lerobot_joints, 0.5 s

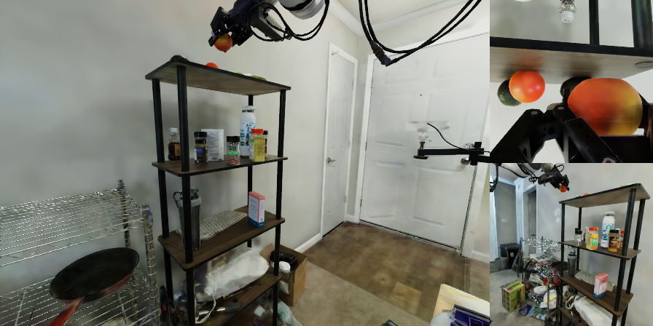R joints 2 -5 9 -88 -1 145 2, 697 154 409, 85 17 -49, -20 98 0, 58. Camera 126 541 149, 74 -65 -17, -66 -75 1
{"j1.pos": 2.4, "j2.pos": -5.4, "j3.pos": 9.4, "j4.pos": -87.8, "j5.pos": -0.5, "j6.pos": 145.4, "j7.pos": 2.4, "grip.pos": 66}

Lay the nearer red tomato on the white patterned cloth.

{"j1.pos": 2.2, "j2.pos": -14.3, "j3.pos": 8.1, "j4.pos": -103.9, "j5.pos": 1.1, "j6.pos": 147.5, "j7.pos": 2.2, "grip.pos": 66}
